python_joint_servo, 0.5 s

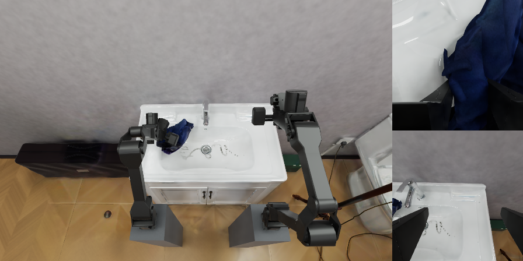R joints 1 70 75 -45 0 0, 353 -243 374, 77 1 -64, 2 -100 0, 86. L joints 2 126 64 1 14 24, 455 223 21, 47 -23 -85, -43 -90 1, 32. Camera -117 28 1015, 52 3 -86, 1 -100 -3
right.servo_j([0.017, 1.222, 1.301, -0.777, -0.001, -0.002])
right.gripper.move(0.086)
left.servo_j([0.036, 2.193, 1.112, 0.012, 0.253, 0.411])
left.gripper.move(0.032)

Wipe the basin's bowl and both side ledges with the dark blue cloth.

left.servo_j([-0.031, 2.238, 1.074, 0.106, 0.233, 0.370])
left.gripper.move(0.000)
